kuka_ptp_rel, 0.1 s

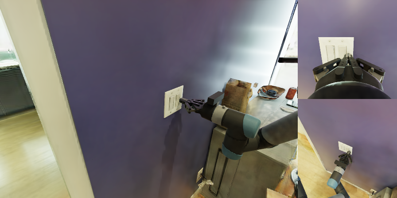R joints -223 -74 130 -237 -58 0, 576 -183 364, 98 -20 0, -20 -98 -1, 1. Camera 341 439 688, 52 -74 -44, -82 -57 -1

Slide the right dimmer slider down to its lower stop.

PTP_REL {A1 0.02, A2 -0.06, A3 0.05, A4 0.00, A5 -0.02, A6 0.00}
GRIP(0.1)
